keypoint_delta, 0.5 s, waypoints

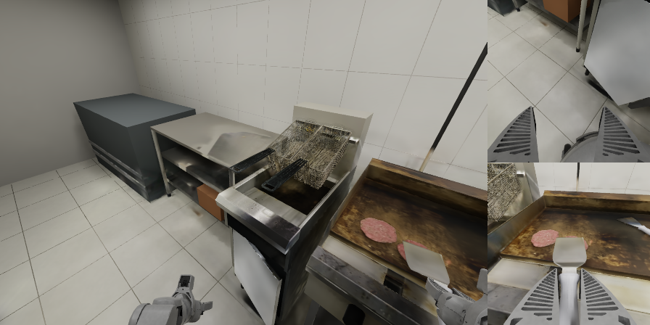R 491 515 262, 42 60 68, 85 0 -53, 38. L -191 861 381, 1 88 47, 100 0 -2, 119. Base. Camera 637, 0 50 86, 100 0 0

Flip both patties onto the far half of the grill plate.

R500500500533500480468500520 L500500500 B510523503
